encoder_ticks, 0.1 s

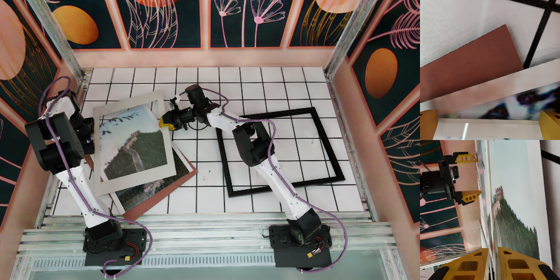R joints 37 159 127 -5 -64 58, 424 177 49, -23 94 -26, 2 -26 -97, 5. L joints 22 123 90 -58 0 -80, 370 455 18, -1 0 -100, 98 21 -1, 79. Camera -165 1 948, 50 -1 -87, -2 -100 0
2466,3856,3494,1994,1317,2712,5,2302,3444,3075,1390,2051,1135,79

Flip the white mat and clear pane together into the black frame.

2463,3836,3502,1973,1324,2711,0,2300,3444,3075,1388,2054,1134,80
